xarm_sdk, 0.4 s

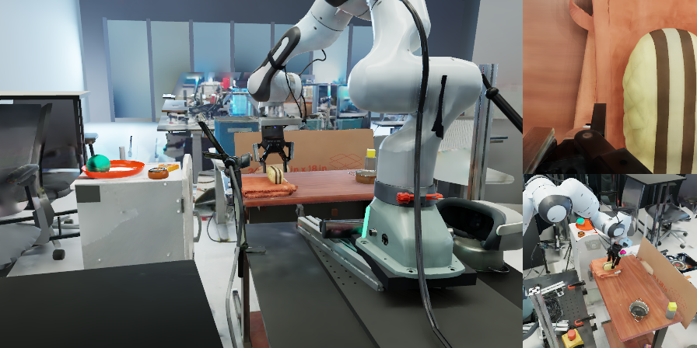R 540 193 61, -26 -3 -97, -11 99 -1, 67. Camera -751 383 374, 97 -11 -24, -11 -99 0
arm.set_servo_cartesian([539.7, 193.3, 61.4, -179.6, -15.1, -174.0])
arm.set_gripper_position(654)

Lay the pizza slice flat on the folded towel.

arm.set_servo_cartesian([538.8, 194.3, 62.6, -180.0, -15.0, -173.4])
arm.set_gripper_position(721)
